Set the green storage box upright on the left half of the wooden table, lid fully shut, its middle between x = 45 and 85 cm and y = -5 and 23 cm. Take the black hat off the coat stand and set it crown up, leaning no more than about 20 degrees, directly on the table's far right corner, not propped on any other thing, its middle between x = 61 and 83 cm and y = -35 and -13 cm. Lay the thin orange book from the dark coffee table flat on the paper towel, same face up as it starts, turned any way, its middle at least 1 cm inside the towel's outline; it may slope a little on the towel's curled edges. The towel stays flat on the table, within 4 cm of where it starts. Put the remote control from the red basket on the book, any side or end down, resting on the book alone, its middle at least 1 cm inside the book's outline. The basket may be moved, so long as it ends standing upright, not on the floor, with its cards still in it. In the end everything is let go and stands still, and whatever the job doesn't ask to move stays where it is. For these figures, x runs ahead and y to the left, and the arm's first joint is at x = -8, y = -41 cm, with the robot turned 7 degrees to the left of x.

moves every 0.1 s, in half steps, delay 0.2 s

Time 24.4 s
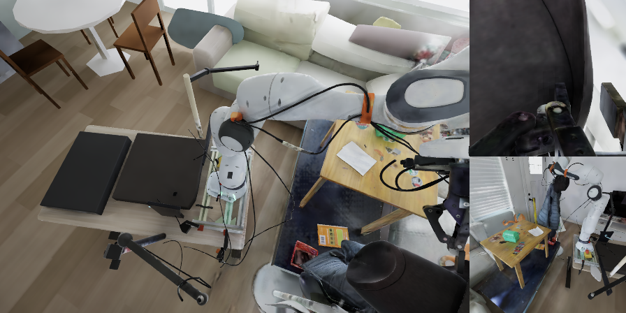C562 R593601252495550414581451467028e507633356

R511506506506496499475
R511504506506496499486
R510502503504496501495
R508498503
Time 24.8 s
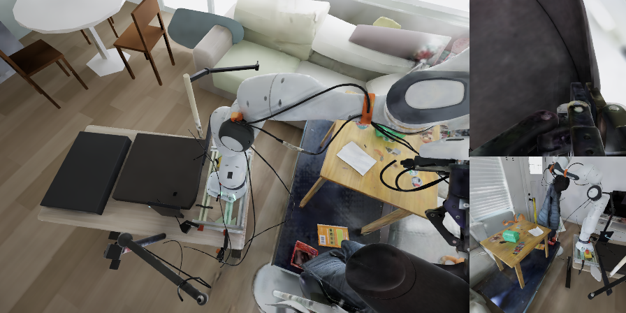C562 R593602252495551414581452467005e507633356

R508496503
R506496501
R504496503
R504496503
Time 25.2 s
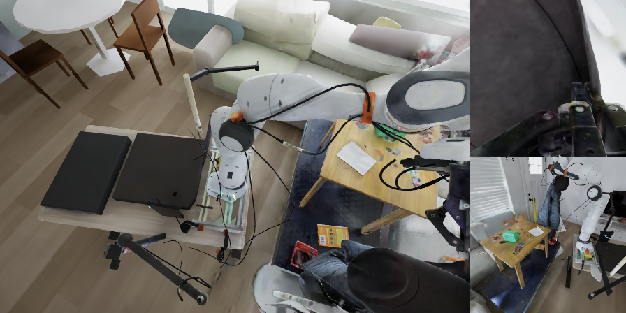C562 R594603252496552415582453467004e507633355

R503496504
R501498504
hold
hold
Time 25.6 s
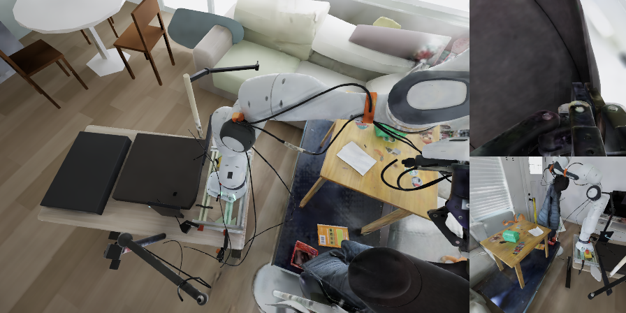C562 R594602252497552415582452467004e508633355

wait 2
R486492512
R475484523
R455474538
R437468552
R419472562
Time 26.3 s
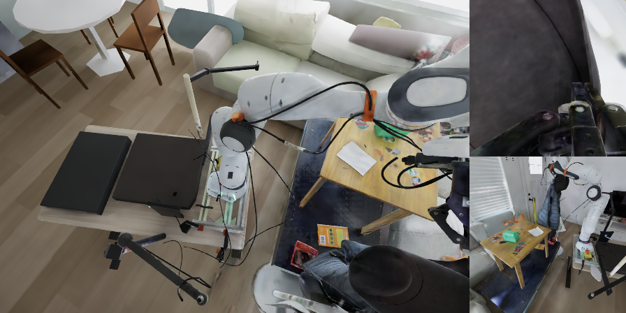C562 R594601254497553415581452468004e507633356

R408480567
R406490570
R425502551495502505497
R430510557495500507497
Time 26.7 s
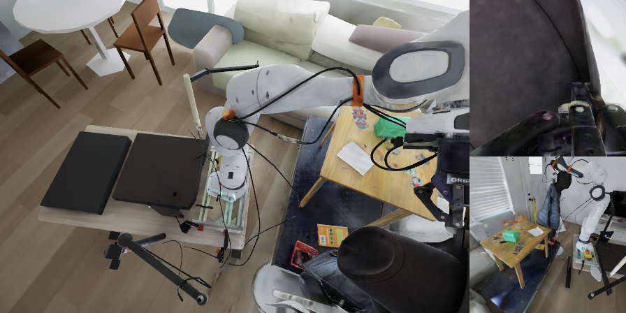C562 R586596262498554416580451467004e501632358

R433516564493498509497
R429518575492498511497
R439516561493498509497
R474524559490494517497
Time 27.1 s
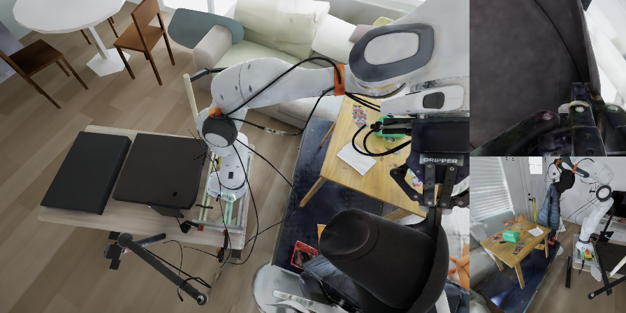C562 R578595270499554416582452468004e492632360

R507534557487488522497
R529542558486484528497
R543544558484482532497
R545542554481480534497
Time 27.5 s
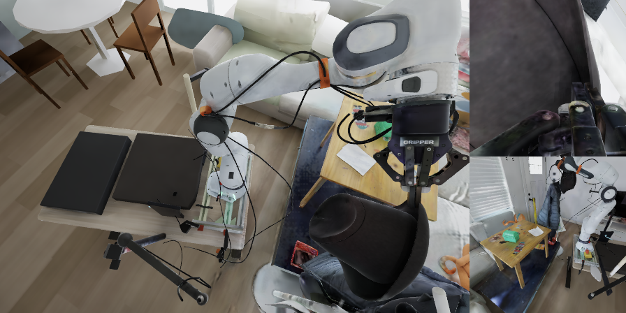C562 R577598279501554416586456474004e485633362

R545538552482480532497
R548538551480478532497
R550536549480478532497
R552536547480476532497
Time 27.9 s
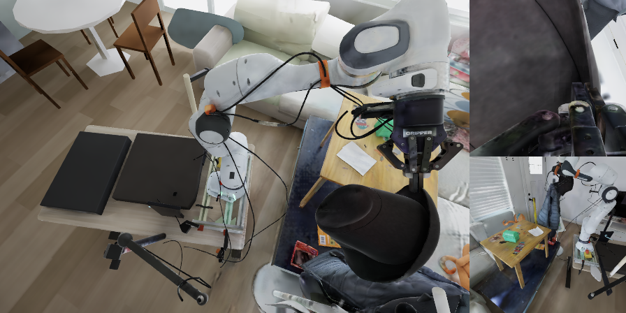C562 R587604289503551414594468485004e485633363

R552538547480476532497
R554538548478476529497
R554538548478476529497
R554540548478476529497
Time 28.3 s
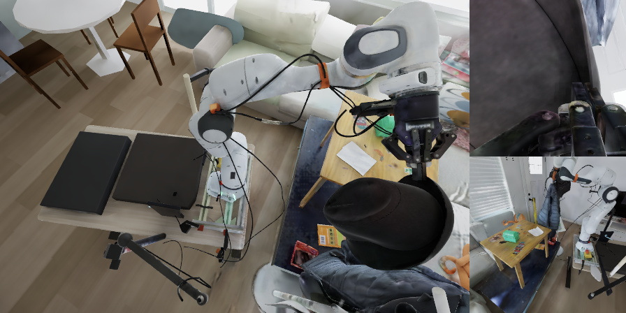C562 R596611297508547412598481498004e486633364

R554542548478476529497
R552542545476476529497
R554542546476476529497
R554544546476474529497
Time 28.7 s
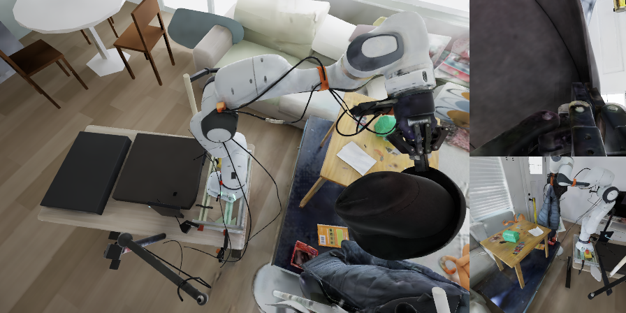C562 R606617305513544411599494512004e487633364

R553544543476474527497
R553548541476474527497
R551550541476474527497
R551550539478474527497
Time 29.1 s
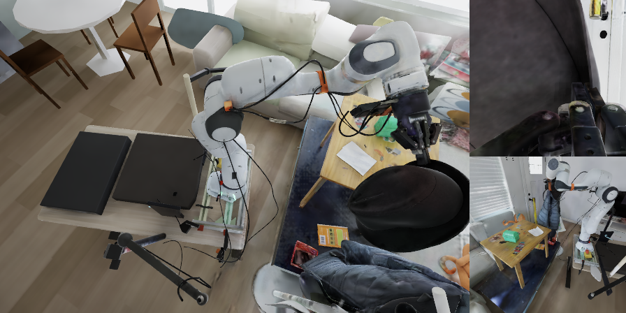C562 R616625313519540410597508525004e489633365

R551552539476474527497
R552552537476472527497
R550552535476474525497
R550556535476472525497
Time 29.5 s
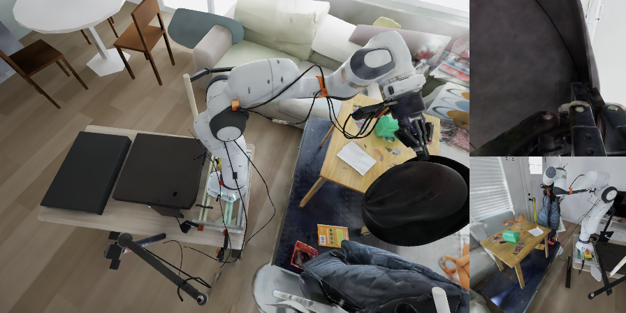C562 R625633320526537411591522536004e491632365

R550558535476472525497
R548558535476472525497
R548560533476472525497
R548562533476472527497
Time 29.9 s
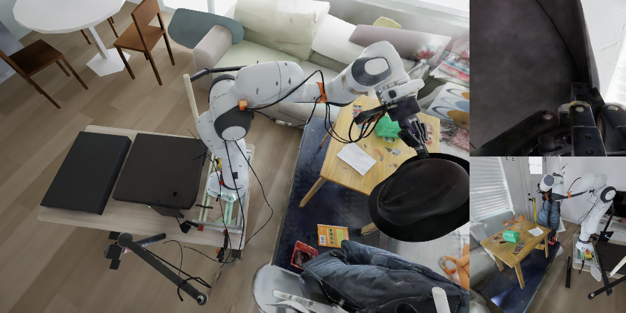C562 R635642327534535413582535546004e494632365

R546560530478472525497
R546562532478472525497
R546564532478470525497
R542562530479472523497
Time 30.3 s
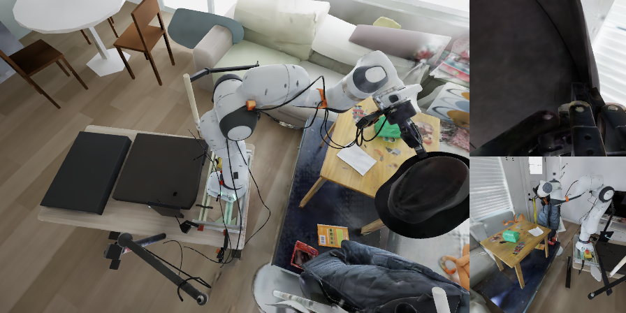C562 R643652332542534416570548554004e498632365

R540566530479470523497
R540568530479470523497
R537564527479470523497
R537568527479470523497
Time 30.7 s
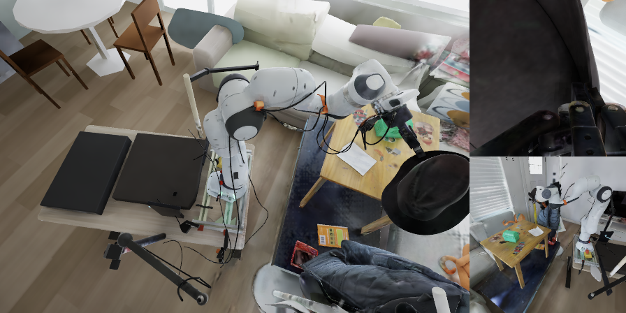C562 R652661338549534420556558559004e502632365

R539572527479468523497
R535568525481470524497
R533572525481468524497
R533574527481468524497
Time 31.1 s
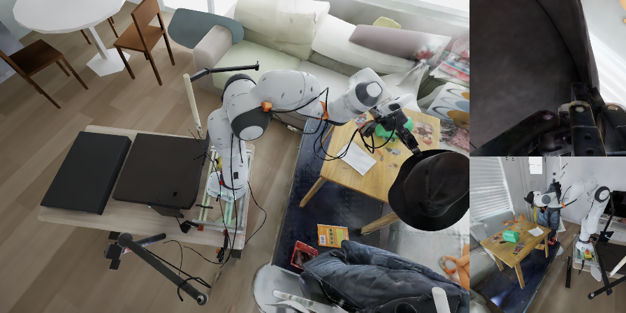C562 R659671344557535425540568562004e506632365

R527568522481470522497
R527572524481468522497
R529576526481466524497
R523570521483470522497
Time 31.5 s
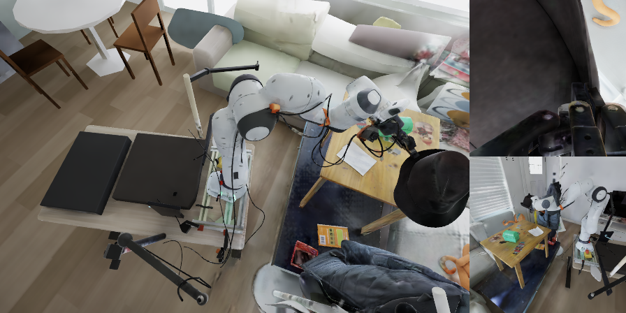C562 R665682349563537432522575562004e511633365

R523574523481468522497
R523578525481466524497
R519570521483470520497
R517576520483468522497
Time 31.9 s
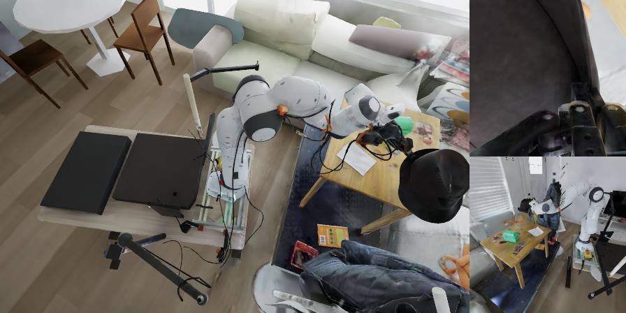C562 R671692354569540440505581559004e516634365

R519580523483464522497
R516568518485468520497
R514574518485468520497
R515578520483464522497
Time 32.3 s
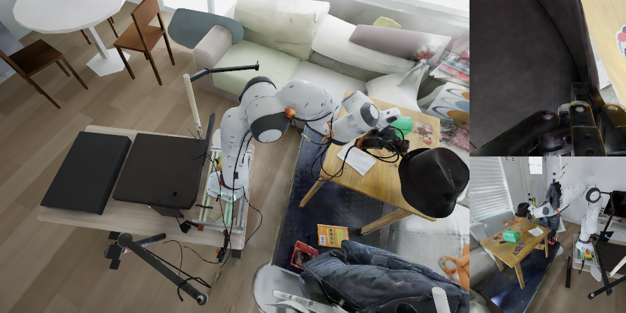C562 R675703359573544448487584553004e521635365

R514564518485468518497
R514572514488472517497
R513574512488474515497
R511568510490478511497
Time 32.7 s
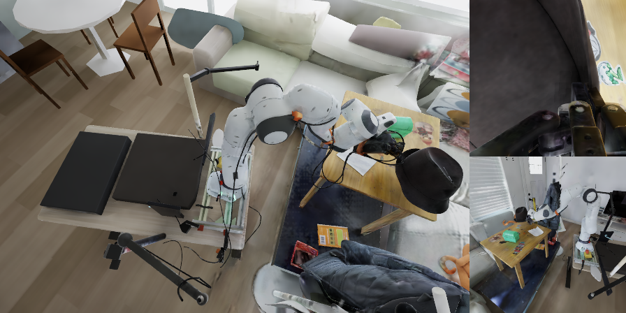C562 R678714363576549456471585545004e526637365

R508566503493484507497
R504558499496488503497
R501550496498492502497
R499542496
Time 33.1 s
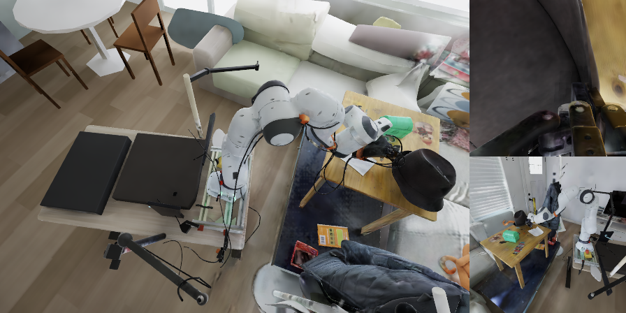C562 R679724365576551461462585537004e531639365

R497534496
R497528496
R497524496
R495522493
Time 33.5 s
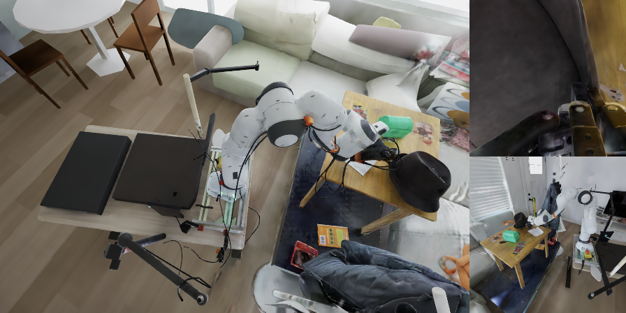C562 R680730366576552462460585535004e535641365

R495522493
R495522493
R495516493
R495510493
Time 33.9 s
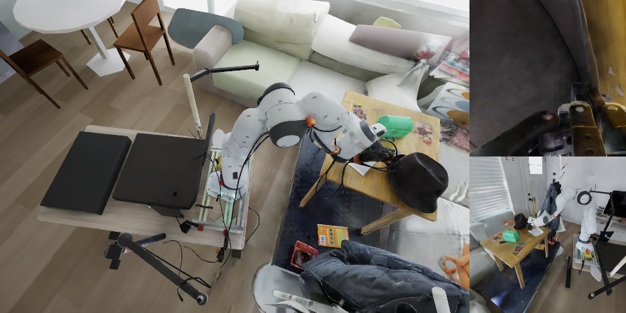C562 R680733366576552462460585535004e536641365

R493508493
R493508493
R493506493
R492506497
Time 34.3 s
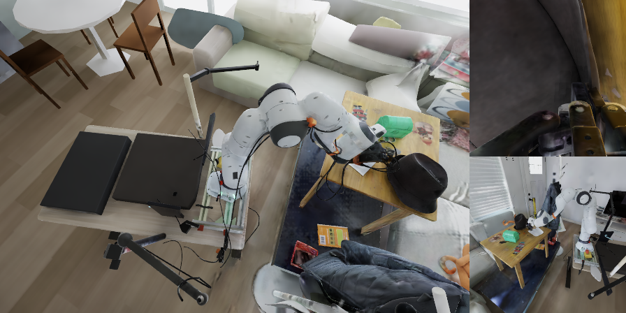C562 R680734365577551462461585535004e537642365

R492504501
R492504503
R492504503
R492504503
